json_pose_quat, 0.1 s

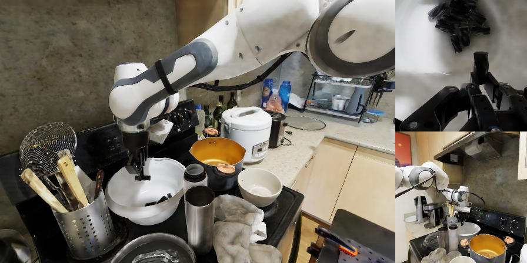R 698 207 150, 2 5 -100, -63 77 3, 11. Camera 205 443 542, 62 -66 -42, -73 -68 -2
{"arm": {"position": [0.698, 0.207, 0.150], "rotation": [0.018, -0.335, 0.942, 0.021], "gripper": 0.011}}

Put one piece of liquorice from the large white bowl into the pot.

{"arm": {"position": [0.686, 0.167, 0.187], "rotation": [0.007, -0.336, 0.941, 0.024], "gripper": 0.000}}
